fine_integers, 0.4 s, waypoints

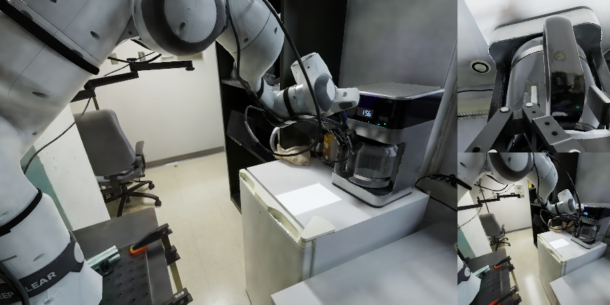R 837 110 182, 52 -10 -85, 21 98 1, 55. Camera 216 -391 510, 32 85 -41, 92 -39 -8
83655,11023,18152,2764,25716,-663,5508

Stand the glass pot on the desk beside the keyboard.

84659,10639,16320,2772,26006,-680,5504
